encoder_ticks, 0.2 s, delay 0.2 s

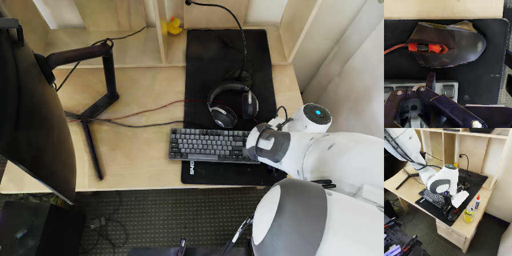R joints -29 19 5 -135 -1 152 -112, 462 -206 71, -2 2 -100, -100 5 2, 89. Camera 167 87 936, 45 0 -89, 0 -100 0
1716,2265,2102,516,2033,3777,774,89

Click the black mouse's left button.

1724,2294,2092,532,2016,3804,788,89
